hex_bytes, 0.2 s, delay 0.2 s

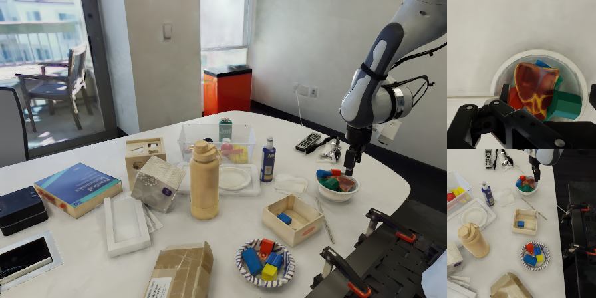R 447 508 829, 10 99 4, -60 9 -79, 86. Camera 639, 1 47 88, 100 -2 0

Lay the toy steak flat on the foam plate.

8008027F980C7FE811082
